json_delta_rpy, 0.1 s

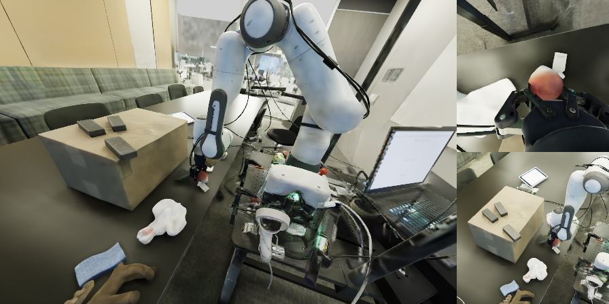R 442 6 35, 1 0 -100, 21 98 0, 72. Camera 196 563 595, 17 -83 -53, -95 -29 15

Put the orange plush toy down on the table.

{"arm": {"grip": 0.43}}
